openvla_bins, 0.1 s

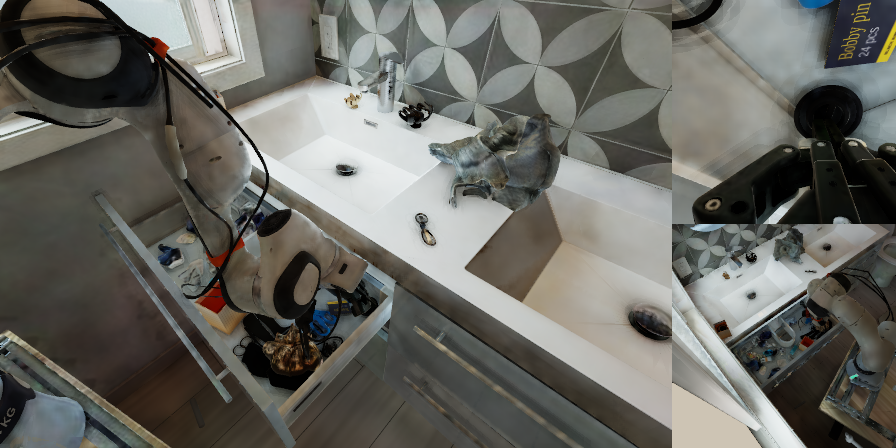R 79 185 766, 54 57 62, -14 -67 73, 0. Camera 434, -5 -73 -69

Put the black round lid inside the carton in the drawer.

123 124 124 128 128 128 123
